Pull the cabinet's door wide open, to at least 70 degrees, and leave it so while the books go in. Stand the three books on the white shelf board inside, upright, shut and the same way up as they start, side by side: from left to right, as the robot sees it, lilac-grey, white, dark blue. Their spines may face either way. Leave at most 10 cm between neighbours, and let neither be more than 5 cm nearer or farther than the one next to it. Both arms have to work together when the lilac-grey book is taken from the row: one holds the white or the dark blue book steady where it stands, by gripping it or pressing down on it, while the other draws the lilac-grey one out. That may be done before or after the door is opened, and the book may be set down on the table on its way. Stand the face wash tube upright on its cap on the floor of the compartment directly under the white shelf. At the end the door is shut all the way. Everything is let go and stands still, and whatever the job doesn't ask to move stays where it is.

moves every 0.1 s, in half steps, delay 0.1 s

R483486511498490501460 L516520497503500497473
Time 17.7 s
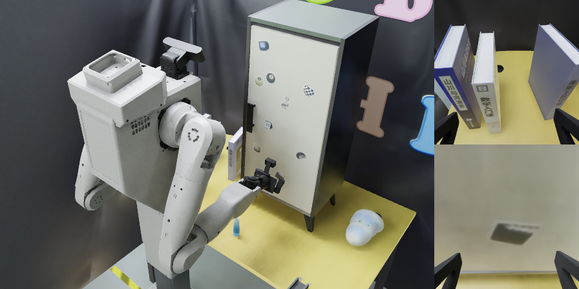C534 R568796615558539571577500437089e464781495 L475791693558536573578500438089e380781567

R470474520495482504460 L535536495506502495473
R444446539493464504460 L564572486509502492484
R427426553490452503460 L584592482511502488500
R412416563492446499460 L597606479513502487500e539518525
R412414566495446497476 L597608482515500487500e542522538
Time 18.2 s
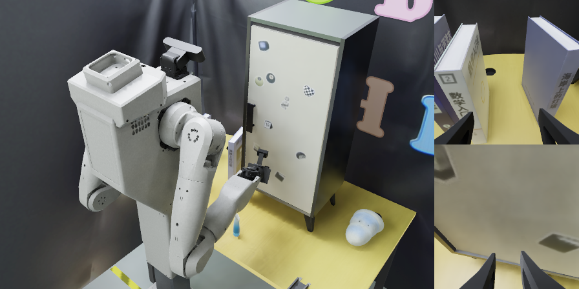C534 R553787623535547581592501460013e475781490 L487806690560526575578499438061e385783567

R402426564498450491500 L594602479518496487500
R399434563501452486500 L589598478518490487500
R443460538502472490500e570502509 L558558485509492492500e538516533
R490482513501492494500e534500506 L539516488e495510544
R518496500499504496500e507500502 L509482508e467508548
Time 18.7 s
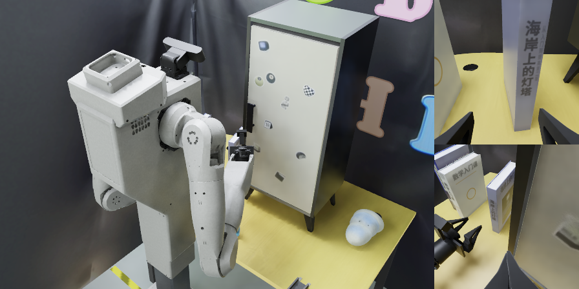C534 R532772635506547588600495495000e498782490 L509828680560512579580498439061e396787573

R457488526502486493500 L500514513513486497500
R455486527505484493500e527502511 L516518497510490497500e513508525
R479488518503490497500e521502509 L530516483e505506527
R523496502502504496500e510500502 L522490492e481504537
R510498502e504500502 L494490518e475504545
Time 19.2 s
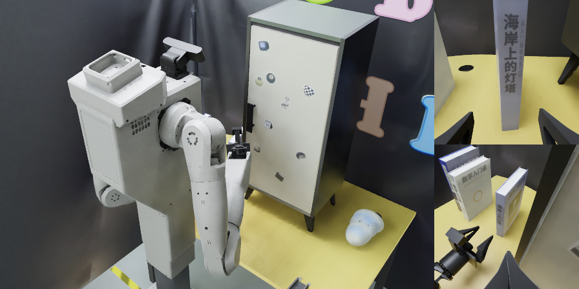C534 R526771638501546589600494502000e501783491 L510831679556509583583499444061e395788578

R457484526504484492500 L508516506510488497500
R457484526502484493500e531504518 L519514495509490495500e526508522
R480486517502492496500e519504513 L532516479e512506527
R487492534502494490500 L530500480502498496500
R472498532502490493500e523506528 L504504502506494498500e502504527
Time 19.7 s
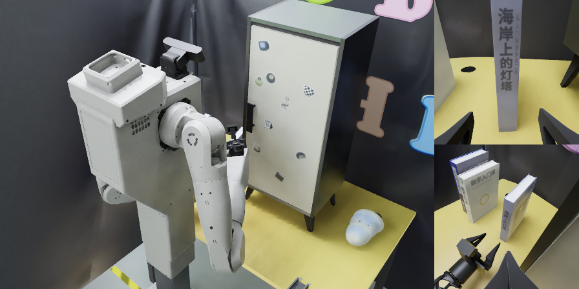C534 R520769642497545589599489509000e506783494 L512833678551504586586499449061e396789584

R485492523503494497500e517504520 L498504510e492504538
R488492536504494492500 L510506497503496497500
R446502566501480492500 L507504496
R435500588501474489500 L509506498
R462502597501482486500 L507498496
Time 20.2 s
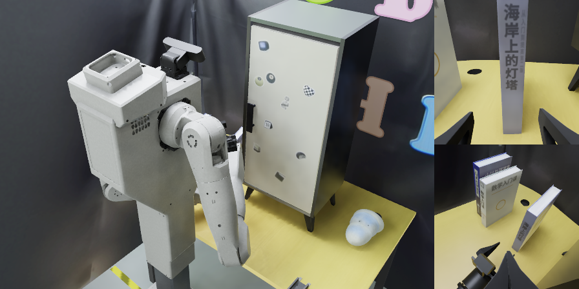C534 R507770652486546588596485523000e512785503 L511835679547500588588500453061e397790588

R464508603500484487500 L506496498e507500489
R460518611497484490500 L506498498e505500491
R463520617495484491500 L505498496
R470524627495486491500 L505498496
R471528634495486491500e506494638
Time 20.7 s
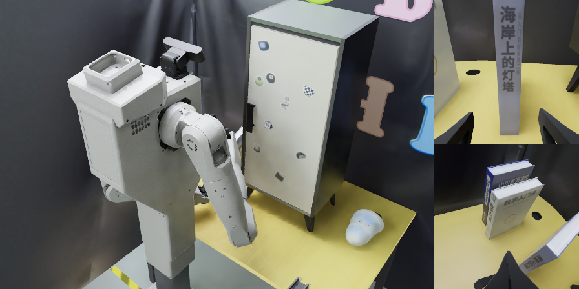C534 R497776675478551583590478537000e520787529 L512835679547500588588500453061e398790587

R468532639494486490500e500488643
R466532640495486491500
R467528632494486492500
R473530624494488492500
R478530602498492494500
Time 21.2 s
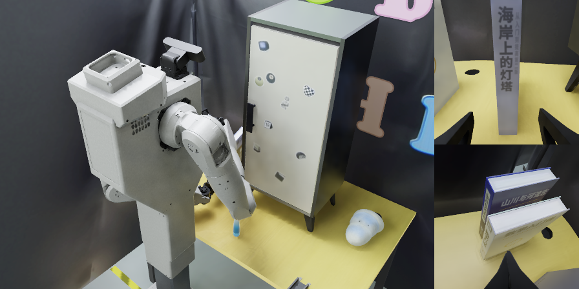C534 R489788705471558576583475550000e520784558 L513835679547500588588499453061e398790587

R477534579
R483534548
R485530528
R499516514
R502504509
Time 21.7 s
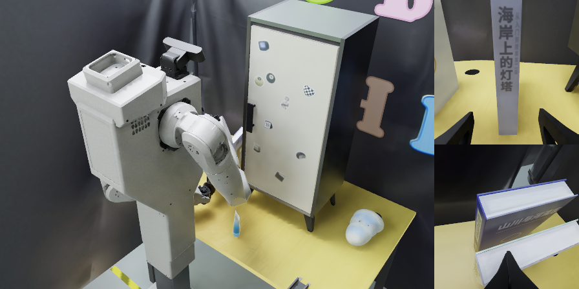C534 R483796719469560574581475554000e516780572 L513835679547500588588500453061e398790587

R501498504
R503498503
R503498503
R503498503
R503498503
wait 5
R498506501
R498514501
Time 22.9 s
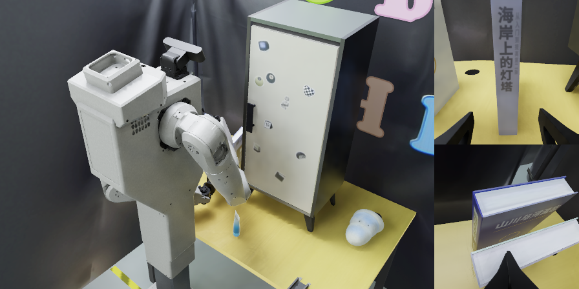C534 R484796719470559575581474553000e516780572 L513835679547500588588500453061e398790587

R498522501
R498528501
R497526497
R495526494
R495522491
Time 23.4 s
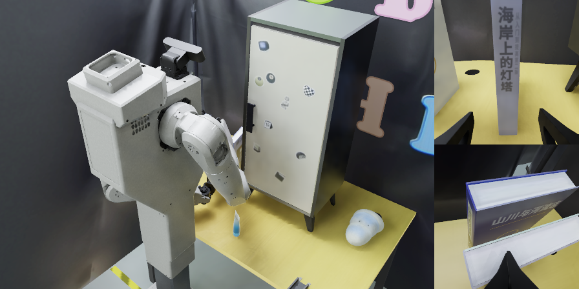C534 R485800720470559575581473553000e515780572 L513835679547500588588500453061e398790587

R496520493
R498514494
R496514493
R495516494
R495516494
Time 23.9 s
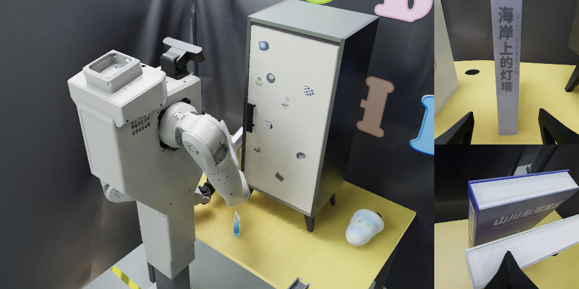C534 R485800720470558576581473553000e515781572 L513835679547500588588500453061e398790587

R496518493
R496520493
R496520493e506498501
R495522491e506498501
R497522490
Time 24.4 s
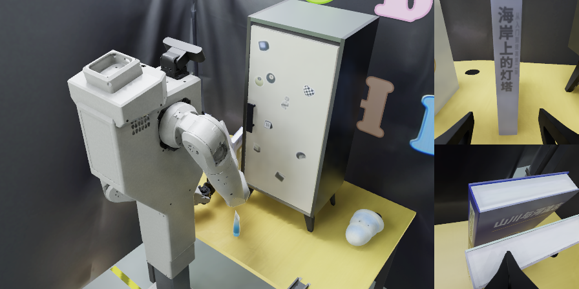C534 R484800721470557577581472552000e515781572 L513835679547500588588500453061e398790587

R502522490
R499524490
R499524490
R499522490
R499524490494500499500 L510502518
R499522490 L521502535
R499524490 L538498564
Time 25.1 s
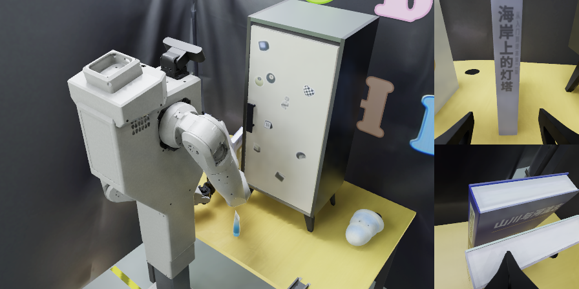C534 R484800721470556577581472552000e516780572 L513835680547500588588500453061e399790588

R499524490494500499500 L551492583502496499500
R499524490 L554490580
R499524490 L549490571
R499524490 L534494547
R499524490 L520500533
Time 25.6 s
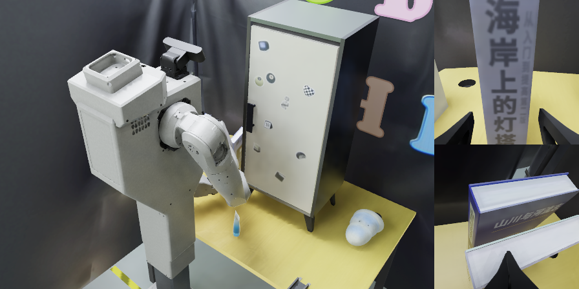C534 R484800721470556577581472552000e516780572 L523834698546499589589499454061e411791599

R499524490494500499500 L510502512500502500460
R499524490 L506502501499502498460
R499524490 L503502497499500498460
R499524490494500499500 L500502497500500500467
R499524490 L500502497500500500466
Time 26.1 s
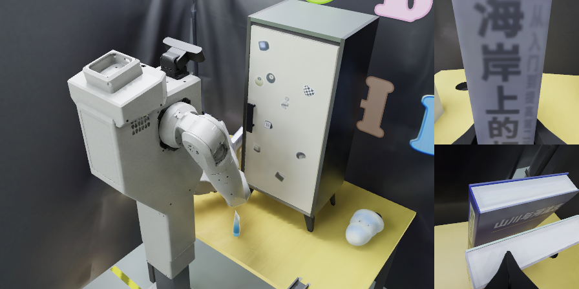C534 R484800721470556577581472552000e516780572 L525835701546499589589500454034e413791601

R499524490 L503500497500500500466
R499524490 L496484485
R499526490 L488468473
R499526490 L461466457499506498490
R499526490494500499500 L442464449503514497490
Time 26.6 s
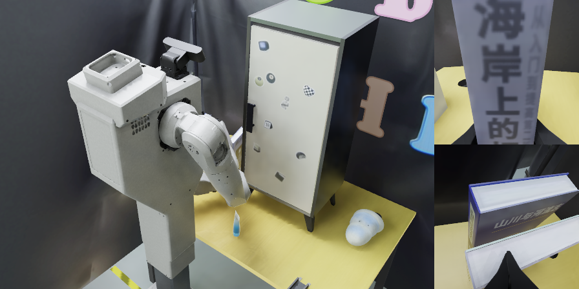C534 R484800721470556577581472552000e516780572 L523834697546503589589499454034e409791599

R499526490494500499500 L414468444506524498490
R501526489494500499500 L393476444507528496490
R501526489493500498500 L383474447507528496490
R499526490493500498500 L383474444509530498490
R501526489494500499500 L404472450507526496490
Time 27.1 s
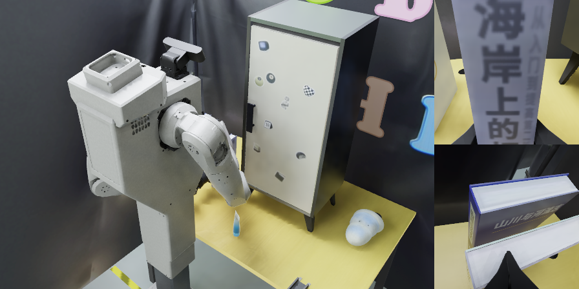C534 R484800721470556577581472552000e516780572 L498833680565506576576499435034e378786593

R501526489494500499500 L420468457509524495490
R501526489494500499500 L445470475506516495490
R501526489494500499500 L466468484508512494490
R501526489494500499500 L487470497506506492490
R501526489494502499500 L500468503506502492490
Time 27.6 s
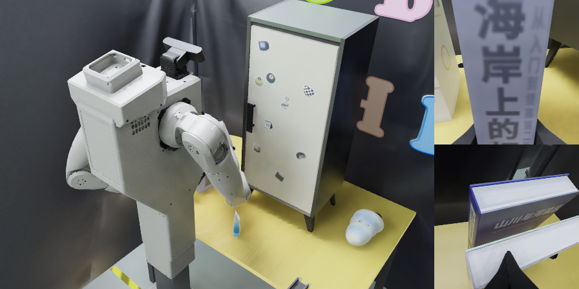C534 R484800721470556577581472552000e516780572 L484833672574506567567500426034e358778594

R501526489493502501500 L508468506506500492490
R501526489493500501500 L509468508506502492490
R501526489494500499500 L506470508508502494490
R501526489494500499500 L506470508508500494490
R501526489494502499500 L508474506506500495490
R501526489494502499500 L505484506
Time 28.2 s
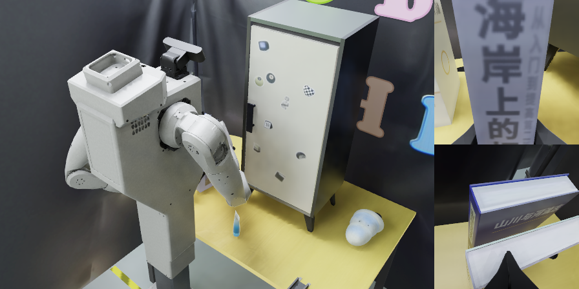C534 R484800721470556577581472552000e516780572 L485830672574503567567499426034e358778594

R501526489494500499500 L501494504
R501526489493500498500
R499526490492500499500
R501528489493500501500
R501526489494500499500
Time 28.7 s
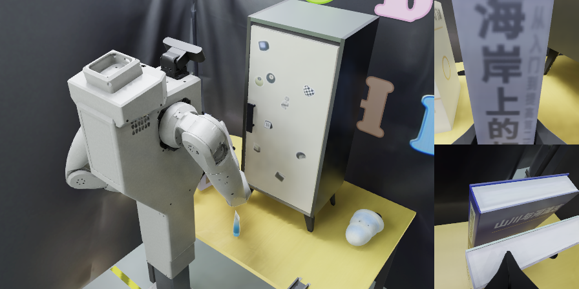C534 R484800721470556577581472552000e516780571 L486829673574501567567500426034e358778594

R499526490494502499500
R501526489494502499500
R501504486494502499500
R503482482494502499500
R508452462502502499540
R517428449513504500540
R527418420527508498540
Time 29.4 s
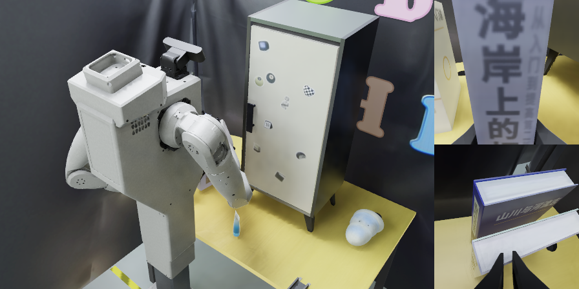C534 R485795716471558577581472551019e518781567 L486829673574501567567500426034e358778594

R540430396535512495526
R538444374537512495514
R535452374535512495505
R520472418520508499500
R521462420523508499500
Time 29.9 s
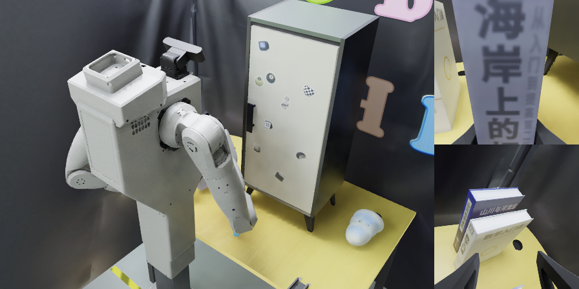C534 R495777690483533593584455531055e520787537 L486829673574501567567500426034e358778594

R531442412530510498500
R518446428523508499500
R522470417514508501500e484496406
R535454411521514503500
R524446425522510505500
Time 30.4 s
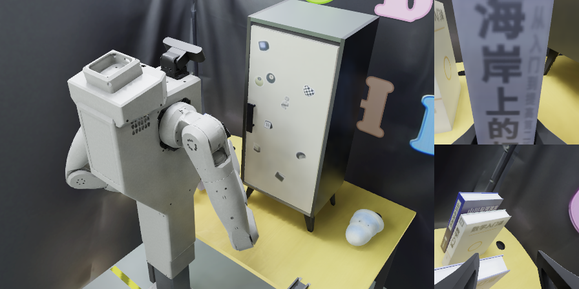C534 R502767676490516598585451517055e520786518 L486829673574501567567500426034e358778594

R522458414515510508500
R535452411513514513500
R529452429512512511500
R521454425505510519500
R537448420500514528500
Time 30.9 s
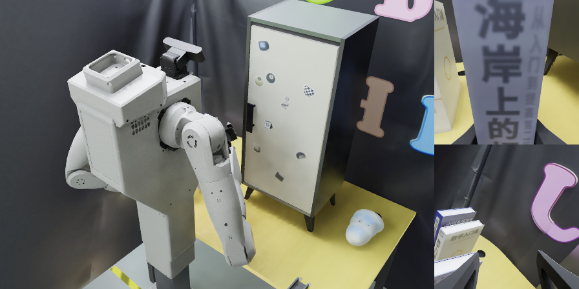C534 R510754657500503600590456501055e515783498 L486829673574501567567500426034e358778594

R531448435502512522500
R524448433497512528500
R545446420491520542500
R565432409496534542500
R545440420499536540500
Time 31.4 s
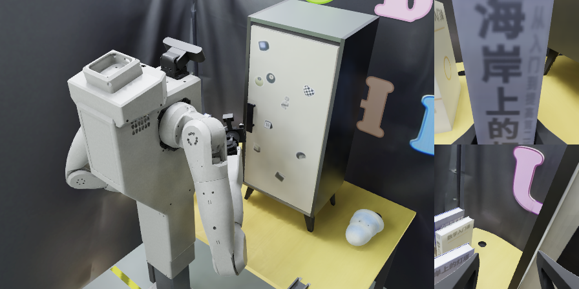C534 R523740639516508598597480486055e505781487 L486829673574501567567500426034e358778594

R536472446500536528500e380508506
R534486463503536516500
R519494479505524509500
R511498485502516506500
R505498493500508503500
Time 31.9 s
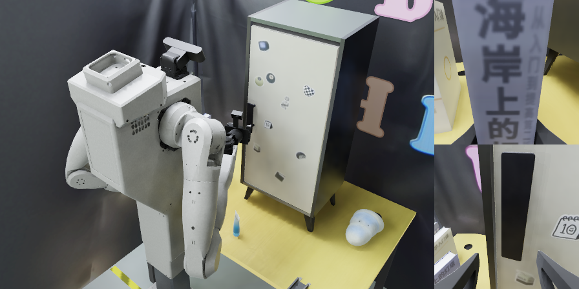C534 R532735629540512591591498460055e483782488 L486829673574501567567500426034e358778594

R503498497
R500494497
R499494498
R499494498
R500496500
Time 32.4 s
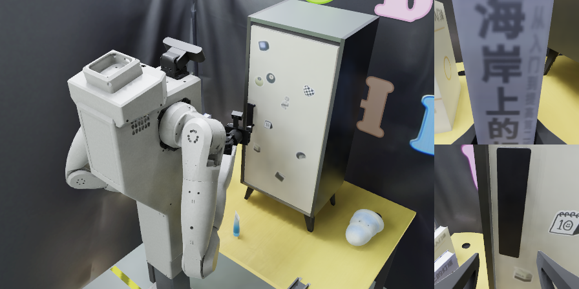C534 R532736628541513590591498459055e482782489 L486829673574501567567500426034e358778594

R500496500
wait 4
R511502517503500500500
R524502535507500502500
R531502552508500501500
R534502560
R525500549
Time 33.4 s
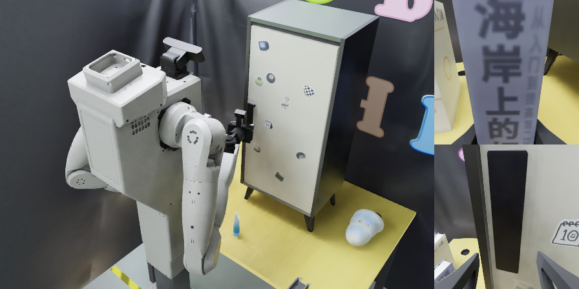C534 R536736635542510590591500458055e483784495 L486829673574501567567500426034e358778594

R520496536
R508500519502500499460
R502500509501498502460
R500500503501500502460
R501500502500500500469
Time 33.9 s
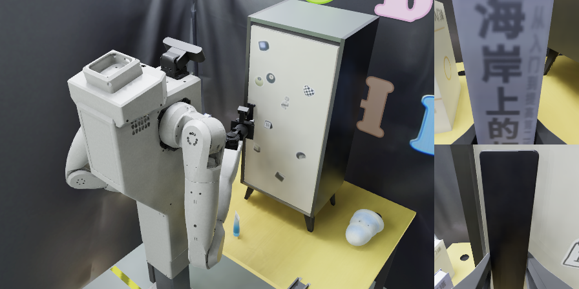C534 R539736641541508591591500458031e486787502 L486829673574501567567500426034e358778594

R501500502500500500469
R503500500500500500469
R493500488500496500490
R484500474500492500490
R474502454500486500490
R465504436500480500490
R462504427500478500490
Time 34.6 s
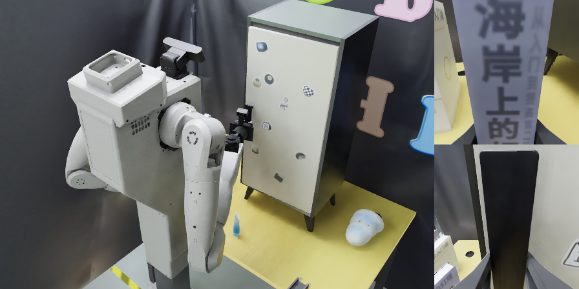C534 R535736636535508593594500465031e486784495 L486829673574501567567500426034e358778594

R464504426498480501490
R470506426498482501490
R472506427497484500490
R475508430497484500490
R479506431497484500490
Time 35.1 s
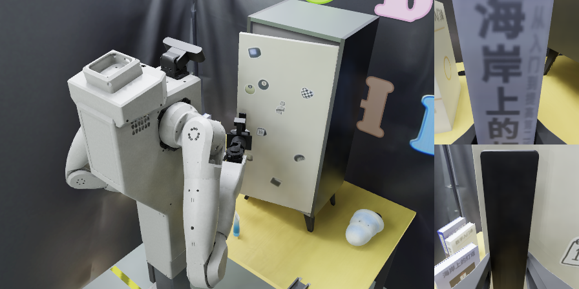C534 R528735619517507598599500483031e488771469 L486829673574501567567500426034e358778594

R482508434497484500490
R484508435496484501490
R486508436496486501490
R488508439497486500490e455432446
R491508442498486501490e439446462
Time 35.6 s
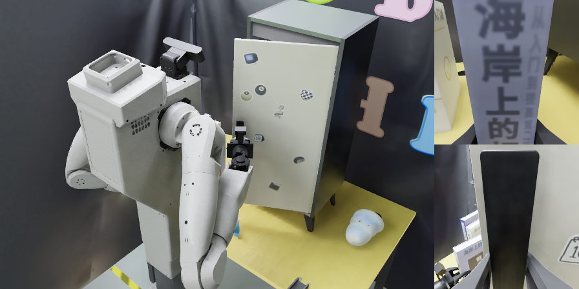C534 R525735604502508600600500498031e485754451 L486829673574501567567500426034e358778594

R497508443498488501490
R496508446498488501490
R496508446496488501490e391504529
R502508443497488500490e378524550
R506506435498486501490e395522552
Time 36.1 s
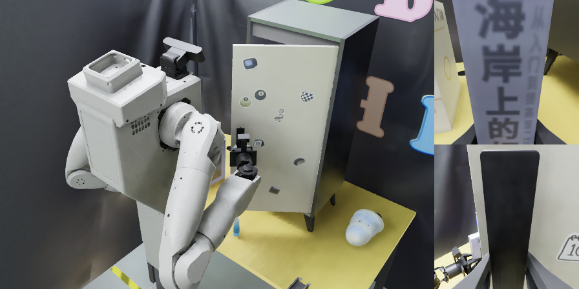C534 R525735591491508599600499509032e471746447 L486829673574501567567500426034e358778594

R507506421498480501490e420514541
R509506414498478501490e448506525
R518506406500474500490
R526508400500472500490
R534506394499468498490e537512495
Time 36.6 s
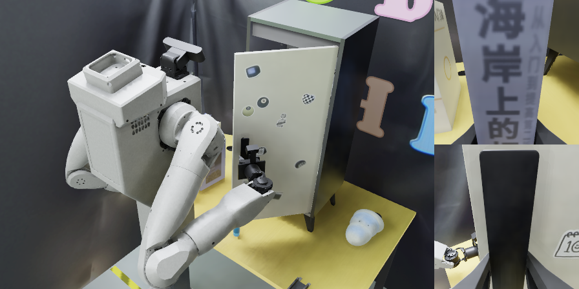C534 R529735569471507595596500529031e461750453 L486829673574501567567500426034e358778594

R540510399497468500490e545528507
R545508405499466498490
R552506407499466498490
R550508416496468498490e582506486
R546510430496474498490e573508494
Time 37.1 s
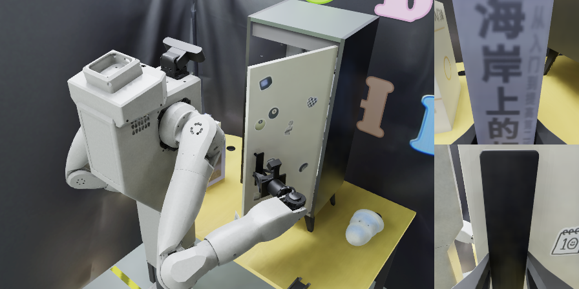C534 R542735546448508585585500552032e475751450 L486829673574501567567500426034e358778594

R531508453499482498490
R521508466499486498490
R509508479497492497490
R501508486
R496508493
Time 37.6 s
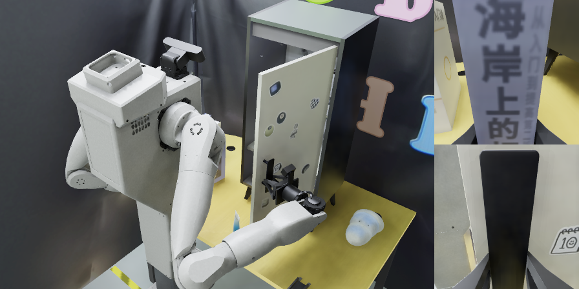C534 R547735540440507580580500560031e486749447 L486829673574501567567500426034e357778595

R496508493
R496508493
R496508493
R496508493
R496508493
R496508493 L501486486500512500490
R496508493 L501474473500522500490
R496508493 L500452450500538500490
R496508493 L497440443498546501490
R496508493 L496430436501552502490
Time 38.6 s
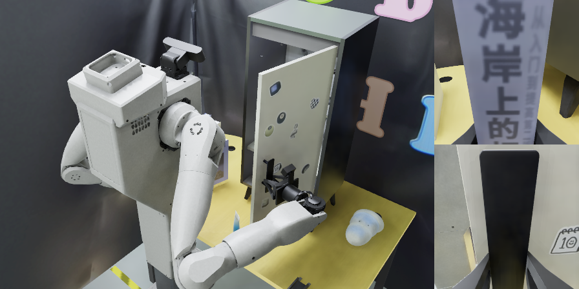C534 R547735540440507580580500560031e486749447 L487822666585501552553498415034e351774600

R496508493 L496426436501554502490
R496508493 L501410436501552502490
R496508493 L504394436500550500490
R496508493 L512374443500540500490
R496508493 L517364452500532500490e471458553
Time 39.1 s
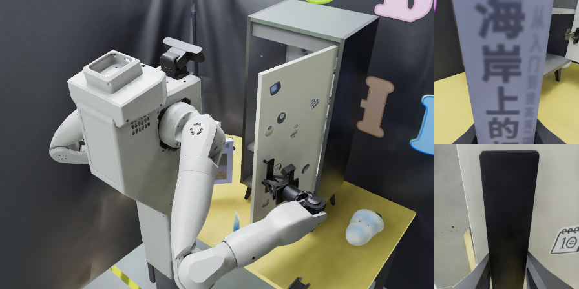C534 R547735540440507580580500560031e486749447 L488801649599502511511499401034e336761618

R496508493 L524362467499520498490e484472537
R496508493 L528356474497512497490
R496508493 L530358477496506498490
R496508493 L531356484
R496508493 L539366494
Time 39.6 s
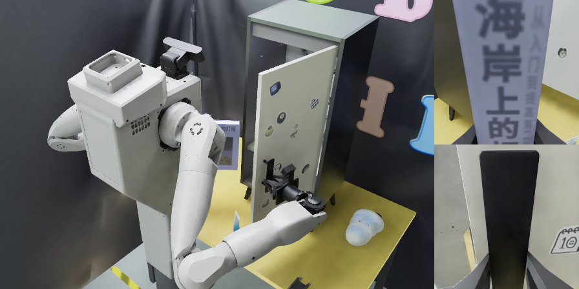C534 R547735540440507580580500560031e486749447 L494769641600502497497499400034e334756627

R496508493 L546376490e548546507
R496508493 L556394489500498497490e570564499
R496508493 L562402490498496494490
R496508493 L565416490498496494490
R496508493 L566428492
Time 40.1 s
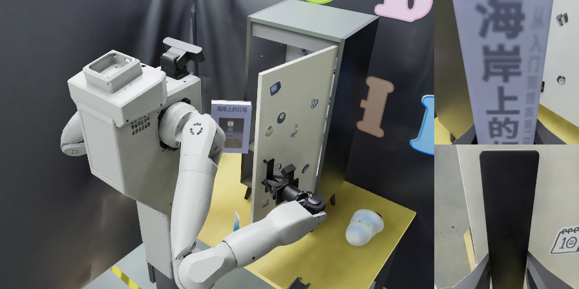C534 R547735540440507580580500560031e486749447 L507745638600503498498500400034e347766631

R496508493 L579442489
R496508493 L591454487
R496508493 L602468488e642564496
R496508493 L610476488e649558490
R496508493 L622486487497496497490e650550486
